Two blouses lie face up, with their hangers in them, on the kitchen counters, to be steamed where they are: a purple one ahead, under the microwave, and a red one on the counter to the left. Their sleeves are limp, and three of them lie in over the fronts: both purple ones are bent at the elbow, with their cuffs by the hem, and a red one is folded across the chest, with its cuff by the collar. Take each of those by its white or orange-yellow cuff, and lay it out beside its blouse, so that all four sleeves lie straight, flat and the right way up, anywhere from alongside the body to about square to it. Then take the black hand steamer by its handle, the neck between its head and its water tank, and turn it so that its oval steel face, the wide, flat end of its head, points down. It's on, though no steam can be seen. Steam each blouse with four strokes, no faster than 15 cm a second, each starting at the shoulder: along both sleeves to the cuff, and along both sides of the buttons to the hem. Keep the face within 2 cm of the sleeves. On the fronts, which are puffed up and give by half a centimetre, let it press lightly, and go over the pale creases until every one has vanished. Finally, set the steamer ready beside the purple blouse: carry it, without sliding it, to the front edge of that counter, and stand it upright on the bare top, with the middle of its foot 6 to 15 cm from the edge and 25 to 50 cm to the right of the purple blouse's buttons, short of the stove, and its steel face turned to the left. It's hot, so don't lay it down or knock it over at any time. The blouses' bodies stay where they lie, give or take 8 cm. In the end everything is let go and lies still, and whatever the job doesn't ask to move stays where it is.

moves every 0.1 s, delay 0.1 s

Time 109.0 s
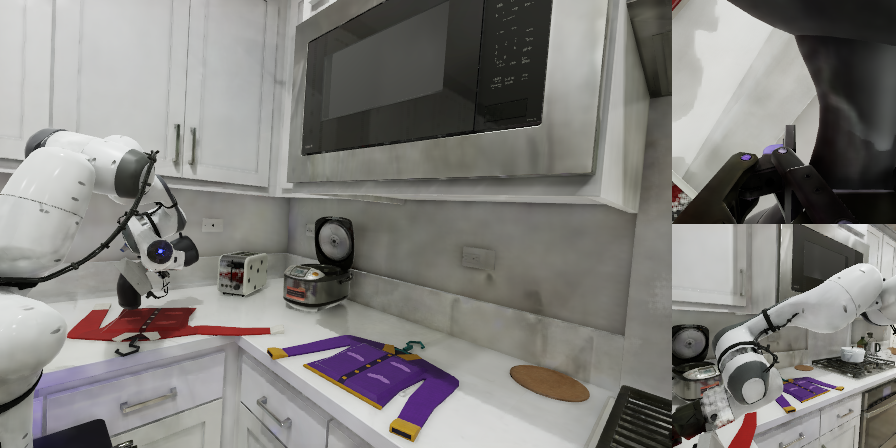C502 R330563557448529580437424487047e378483414

R511491451
R511490449501498501490
R512491444
R509491454
R510492451500498501490
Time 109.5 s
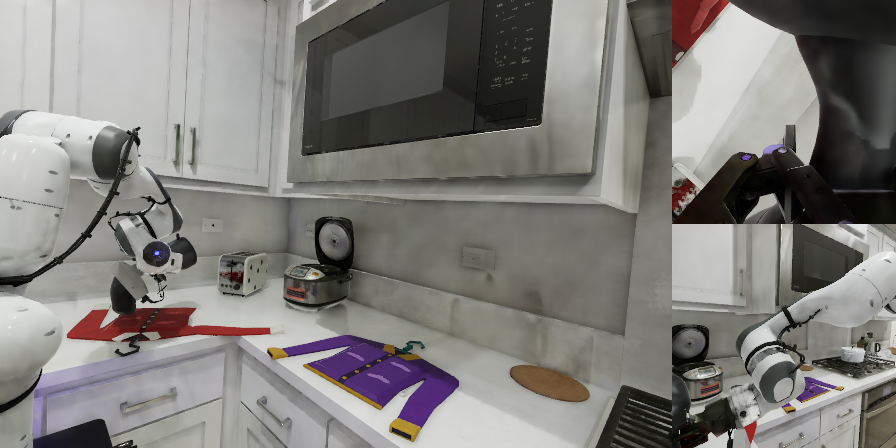C502 R334563543447530580437423487047e375476402

R510493449
R510493450
R511498451501498501490
R511502454
R509506464
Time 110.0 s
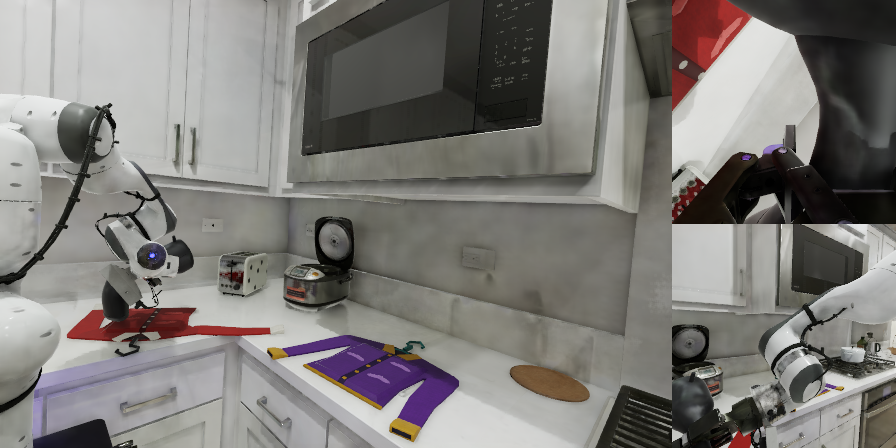C502 R337564529446531578438423487047e372473391

R508508473501499501490
R506508483
R505508490
R504506494503500500490
R504505498504500500490
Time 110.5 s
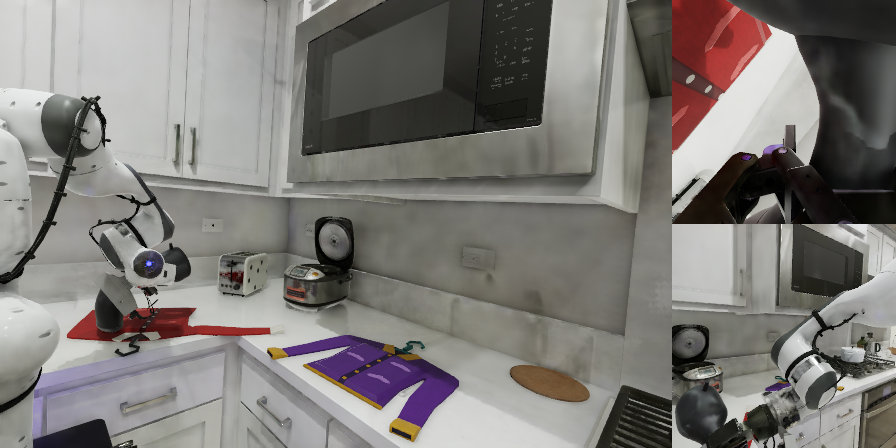C502 R338569522445533577438423489047e370472387

R503504503504500500490
R502502508505500501490
R500500514506501501490
R499497521507501501490
R498495527507501501490
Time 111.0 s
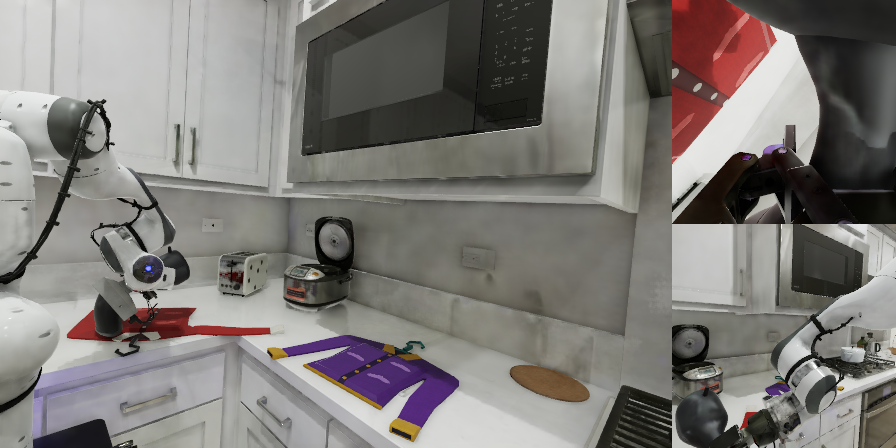C502 R338572523445532577437423487047e372472390

R496493531507501501490
R494493532507501501490
R493494533507501501490
R492496533506501501490
R491497534505501500490
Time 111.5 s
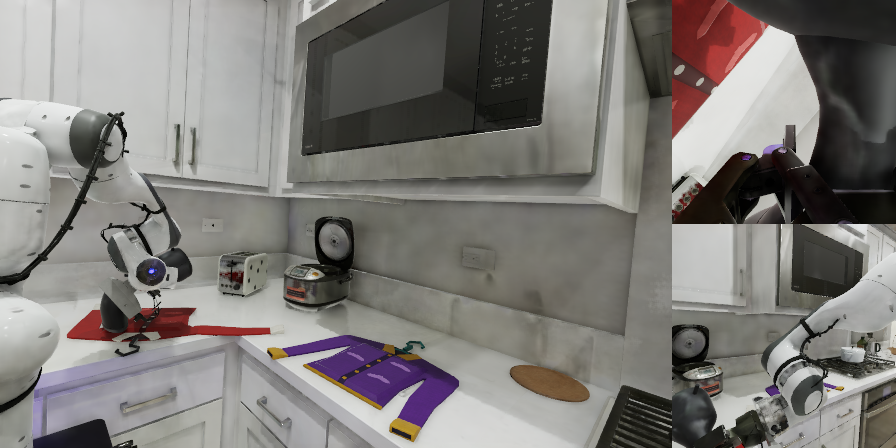C502 R336571532445527579438423483047e375475397

R491498534504501500490
R491498535503501500490
R491498536503502500490
R492498536503502499490
R494498528503502499490
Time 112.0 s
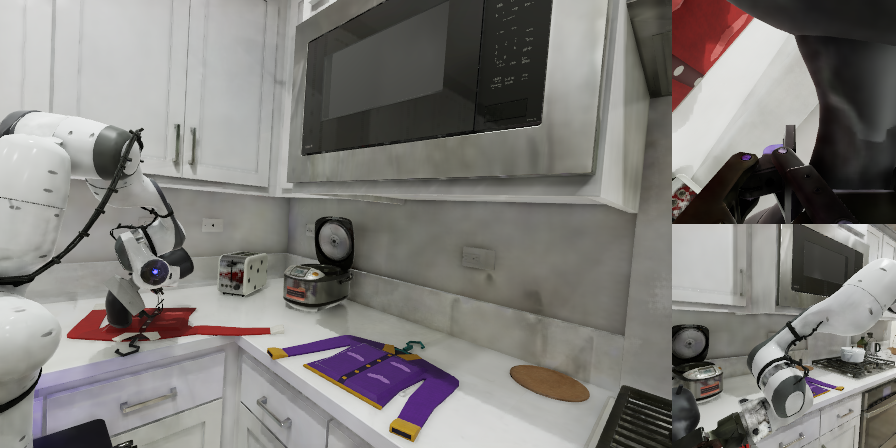C502 R333570542445525580439423482047e378478405

R495499526
R495499524
R496498523
R496498519
R497498517
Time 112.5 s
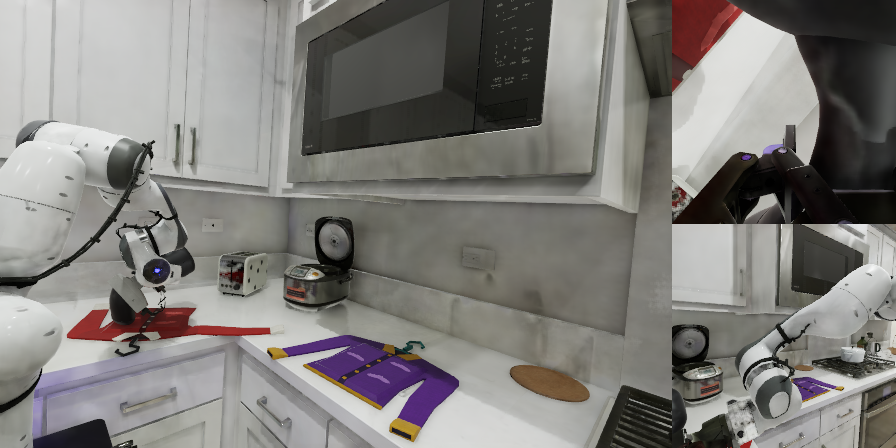C502 R331570548445525580439423482047e379481411

R497498516
R497498515
R497498515
R497498515
R497498514
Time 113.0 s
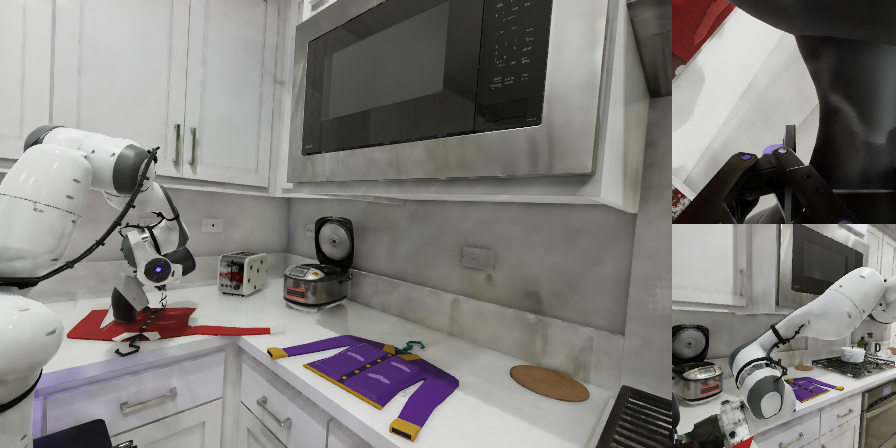C502 R330570552446524580439423482047e380483414

R498498512
R498498509
R499498507e496502504
R499498505
R499498504
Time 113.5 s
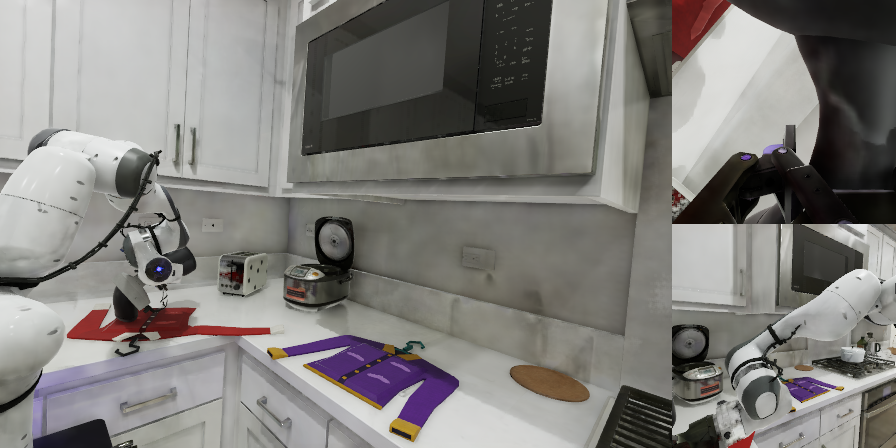C502 R330571554446525580438423482047e380484416

R498496503
R499497503
R500498502
hold
hold
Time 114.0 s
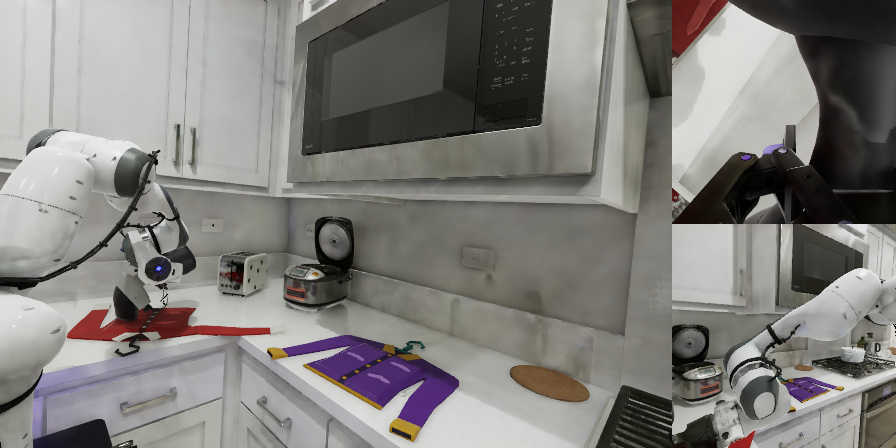C502 R330570555446524581438424481047e379484416

hold
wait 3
R500501500
R500502500
hold
hold
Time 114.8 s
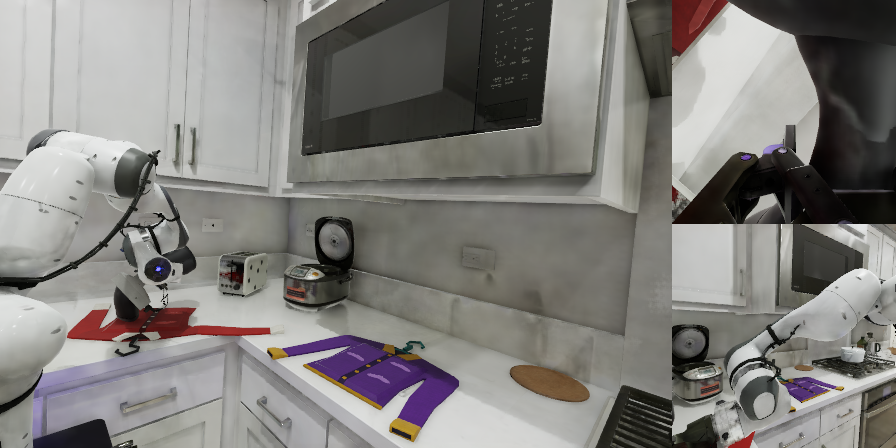C502 R330570555446524581438424481047e379484416

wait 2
R499500504
R498501507501500500490
R497501511
R496502513
R496502515
R497503515
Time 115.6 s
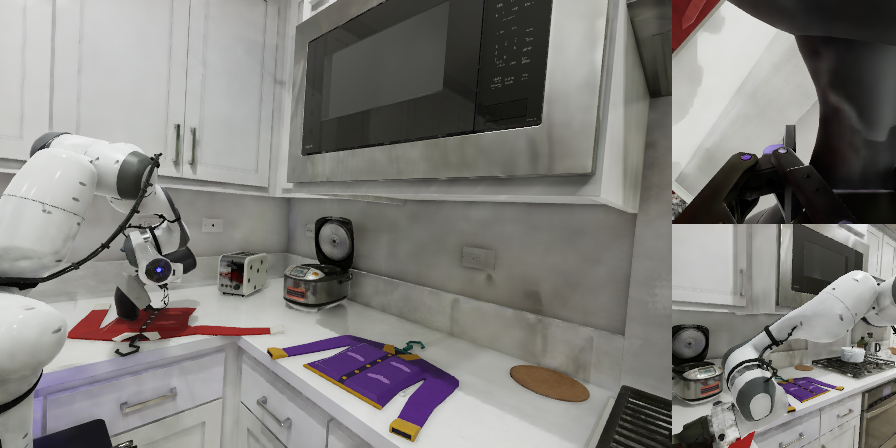C502 R329570558446522581438424480047e379485418

R497503516
R498504516
R498505515
R497505515
R497505515498501498490
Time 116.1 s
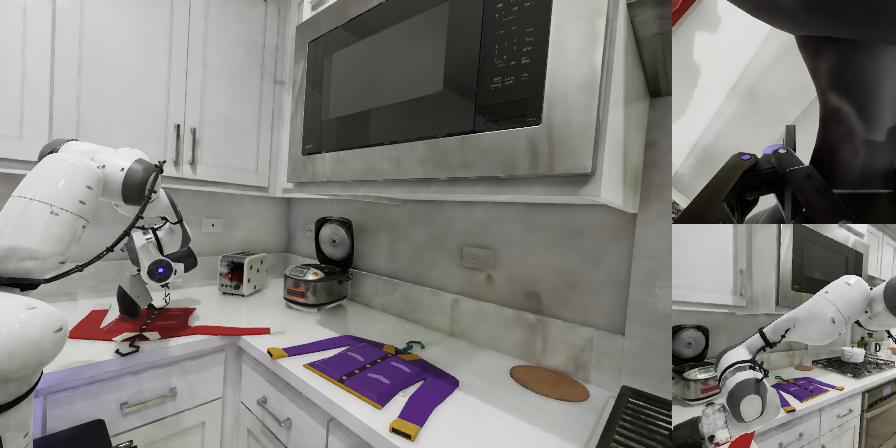C502 R328570563446521582439423479047e379488422

R497505515
R497506515
R497506515
R497506515
R497506515
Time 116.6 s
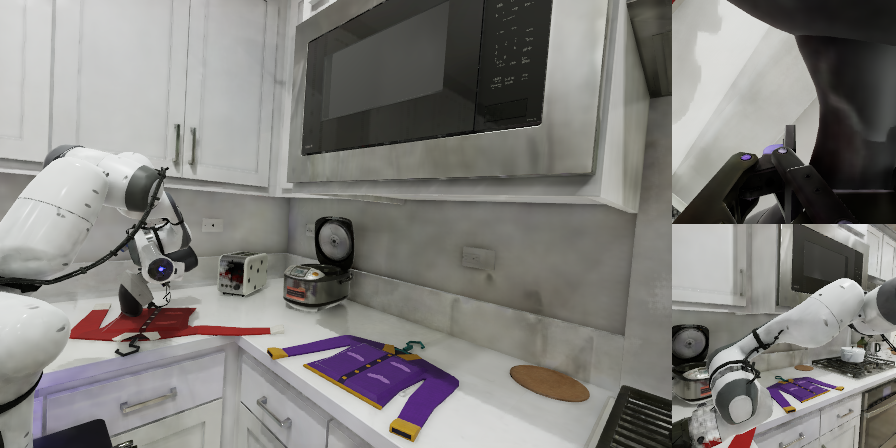C502 R326570568447521582439423480047e379491425

R497506515
R497506516
R497506516
R497506516
R498506515
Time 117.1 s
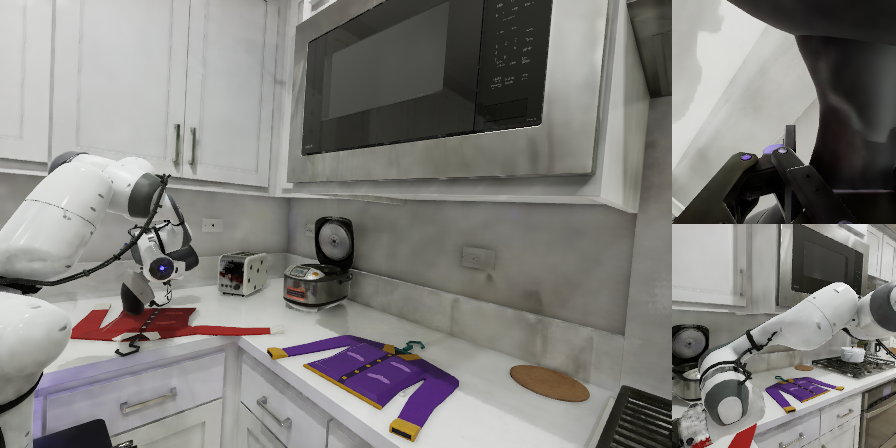C502 R325570573447521582439424480047e378494429

R498506515
R498506515498500499490
R497507516
R497507516497501499490
R497507516497501499490
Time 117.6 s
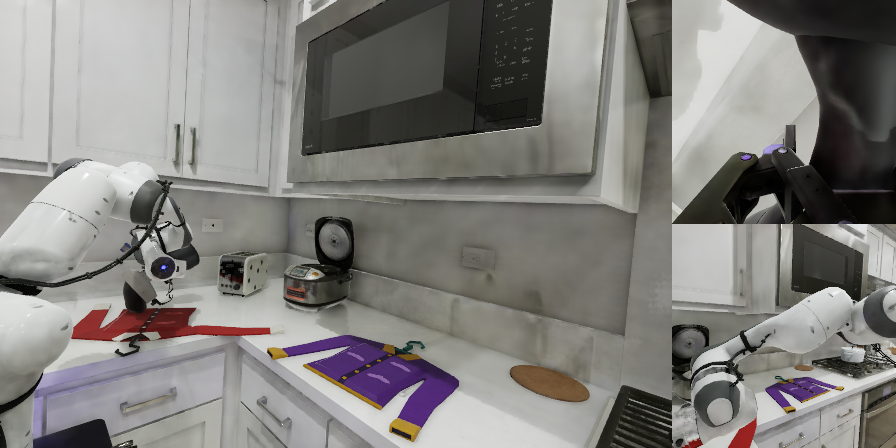C502 R324569577448520583438424479047e378497432

R497507515497501499490
R498507515497500499490
R498507516497500499490
R499507516497501499490
R499507517497501499490
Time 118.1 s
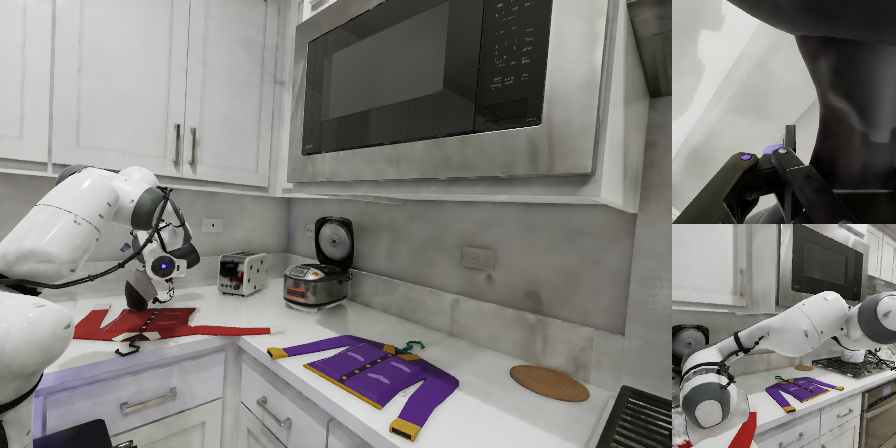C502 R322569582448520583438424480047e376501435

R498507517497501499490
R498507517497501500490
R499507516497501500490
R499507516497501500490
R499507517497501499490
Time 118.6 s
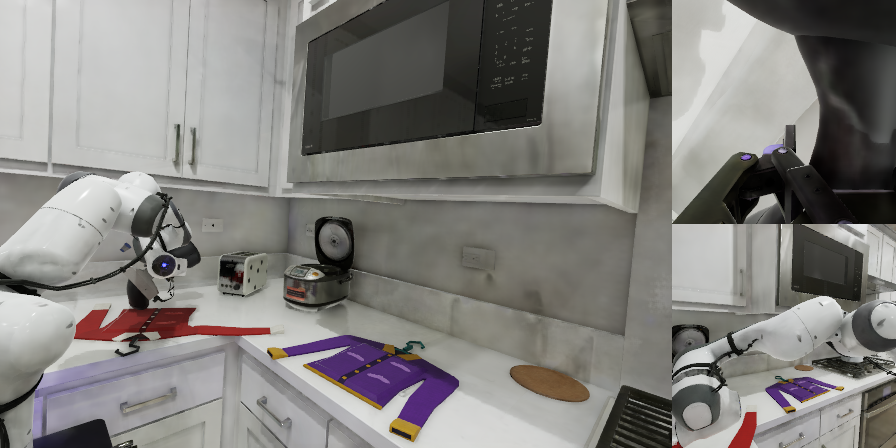C502 R321569587449520584438424481047e375505438

R499507517497501499490
R499506517497502499490
R500486513497501499490
R501465509497501499490
R503466506
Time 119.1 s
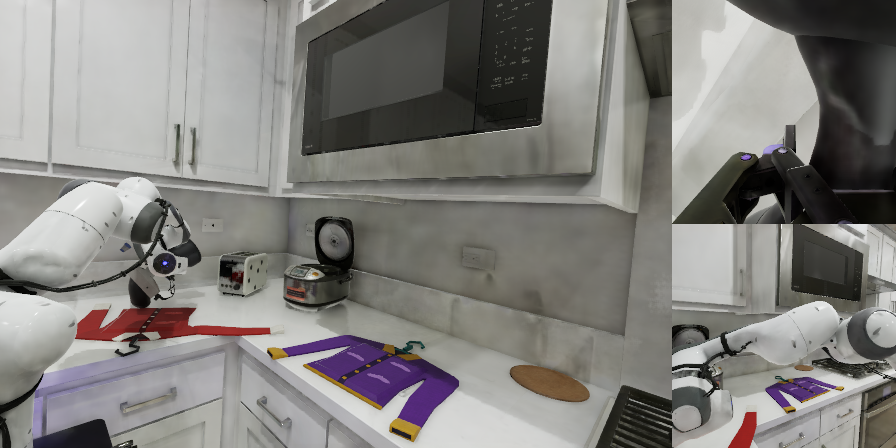C502 R320568591449521584437425481047e373508440

R503473503
R503485500
R503496498497501500490
R503501498497501500490
R503501498497501500490
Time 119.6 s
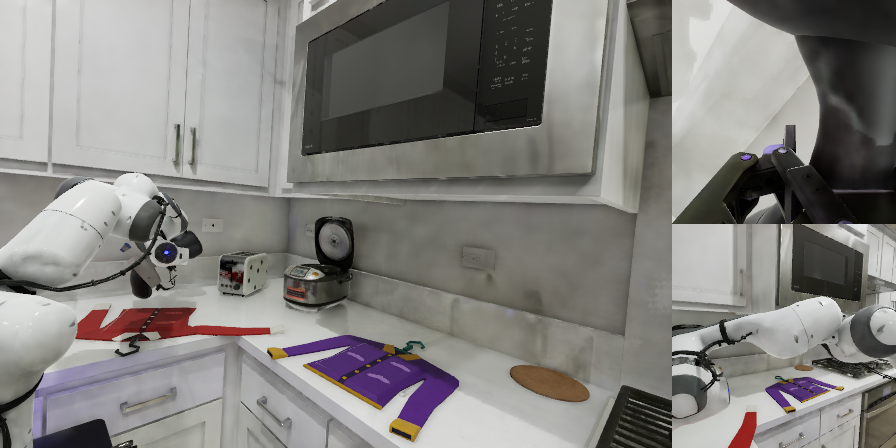C502 R320561593450521584437424482047e372507440

R502500498
R501498498
R501497499
R501497499
R502497500
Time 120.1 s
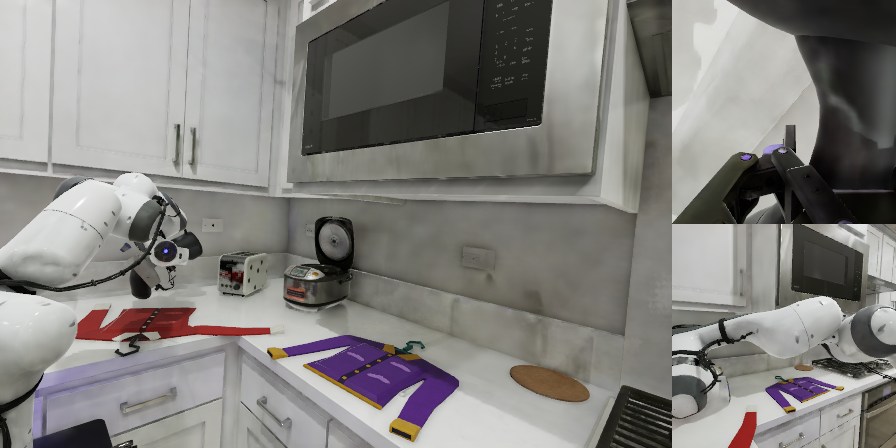C502 R320561592450523584437424484047e372507440

R502498500
R502499500
hold
hold
hold
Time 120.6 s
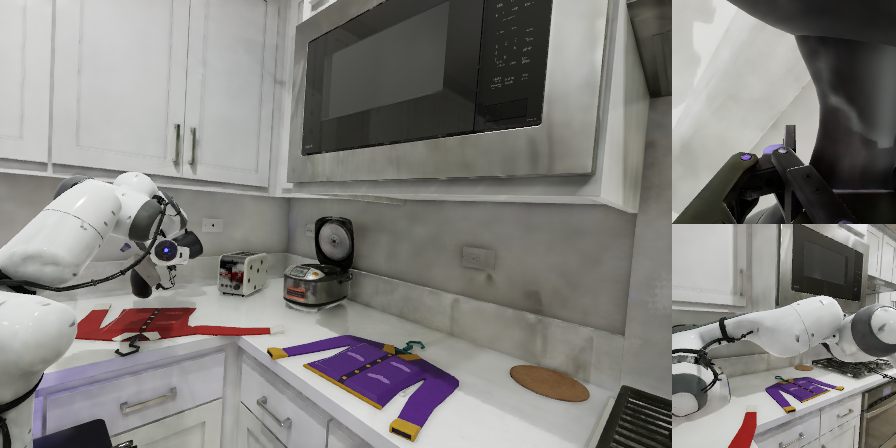C502 R321561592451523584437424484047e373506439

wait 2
R509501488
R519501477499501500490
R528501466499502500490
R525499467
R526497462500501499490
R526497459500501500490
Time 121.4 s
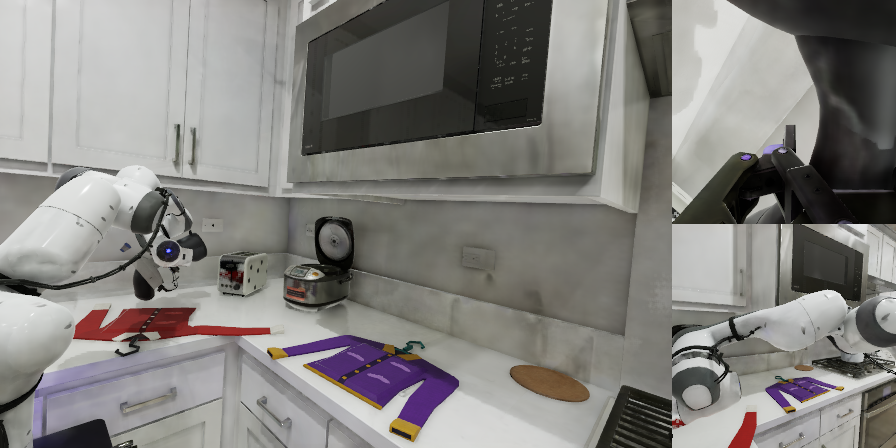C502 R329561586453525585437423488047e377500434

R527498454
R522497461
R524497460501501500490
R526496458
R529496455501502500490
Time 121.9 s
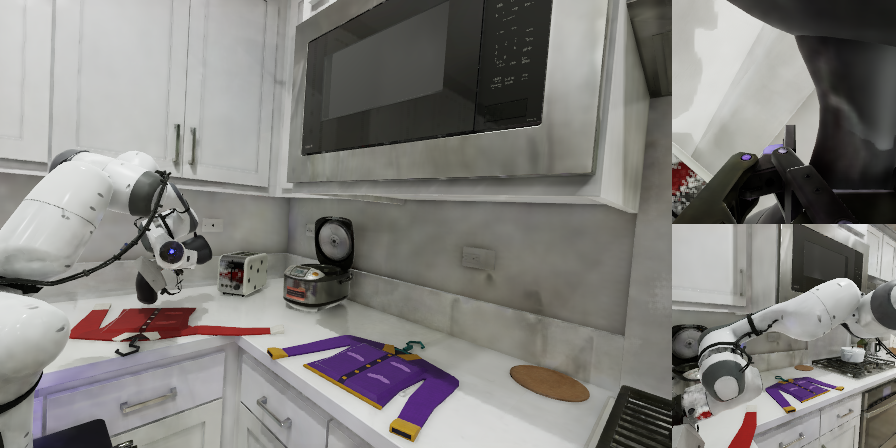C502 R339562575455527585437423491047e380491425

R524495462
R526494461501502500490
R526493460501502501490
R529492457501503502490
R524492464501503502490
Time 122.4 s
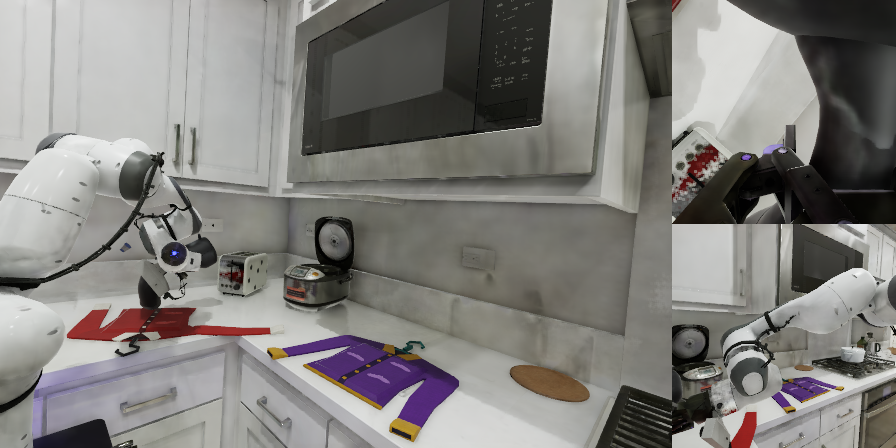C502 R349563563457529585436424493047e381484415

R526491463501503503490
R527490462501503503490
R530489459501503503490
R525489465502502503490
R527488463502502503490
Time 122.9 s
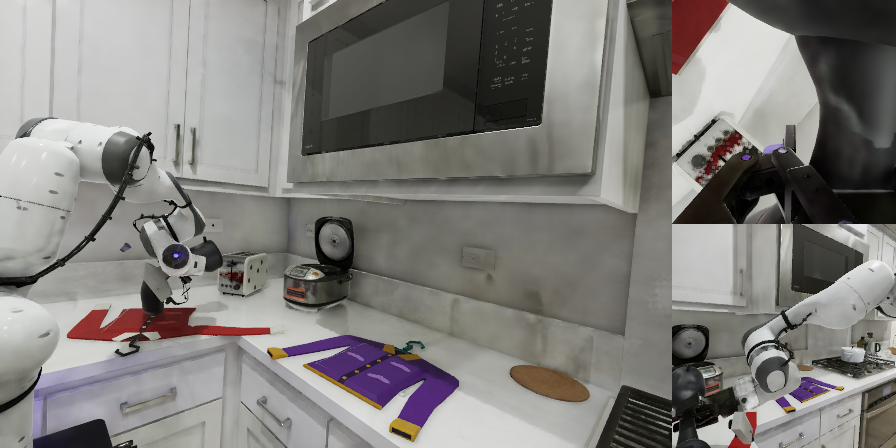C502 R359564551460530586436423497047e381478405

R528489462501502502490
R531489459501502502490
R525488465501502502490
R526490464502502503490
R526492463502502503490
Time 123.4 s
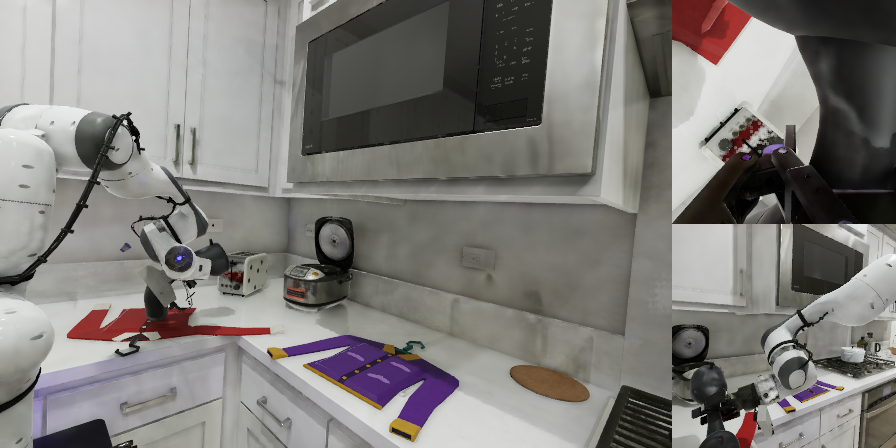C502 R368565540462532587436423500047e378474396

R520493471502502503490
R519496475502502503490
R516498478502501503490
R511501485502500503490
R508503490502500503490
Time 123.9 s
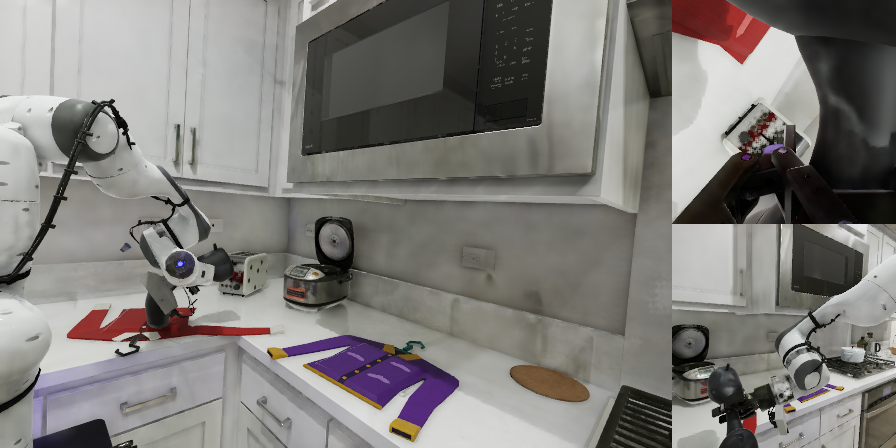C502 R375568531463532587436423502047e377473391

R505503495503500502490
R503503499503500502490
R503502503504500501490
R504502506504501501490
R503499512505501501490
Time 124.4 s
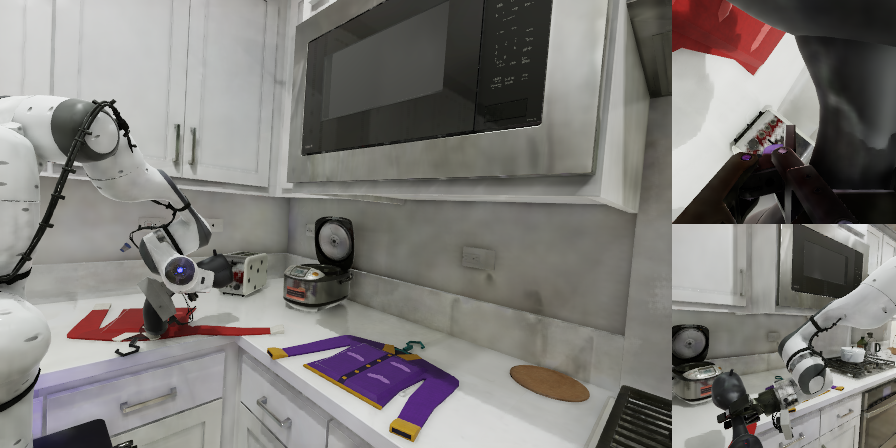C502 R374572529463533586437423503047e377473391

R501496517506501501490
R499493524507501501490
R498491530508500501490
R496490535508500501490
R494491537508500501490
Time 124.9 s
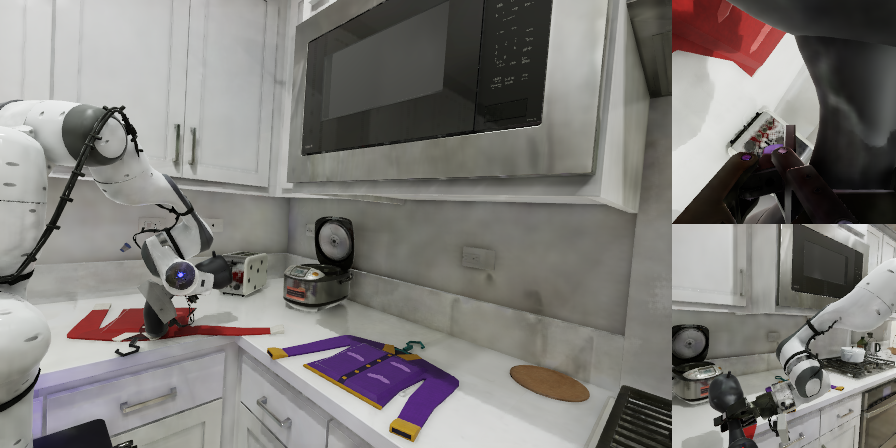C502 R373573532462531587436423499047e379474395

R494492538507501501490
R493492538507501501490
R494493537506501501490
R496494535505501501490
R498495532504501500490
